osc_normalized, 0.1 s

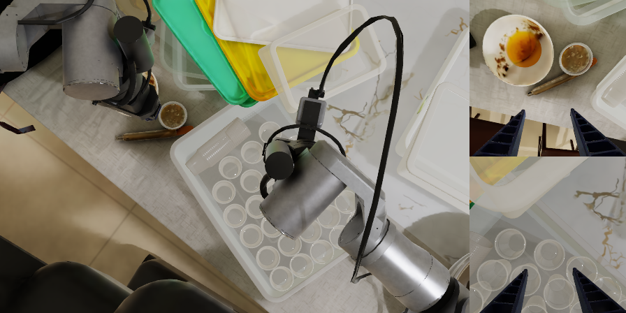R 387 -15 83, 38 14 -92, 34 -94 0, 54. L 290 276 121, 0 0 -100, 18 -98 0, 55. Camera 194 7 965, 14 8 -99, 51 -86 0

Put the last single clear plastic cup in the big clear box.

[-0.023, -0.010, 0.056, -0.002, 0.003, -0.001, -0.06, 0.000, 0.000, 0.000, 0.000, 0.000, 0.000, -0.07]
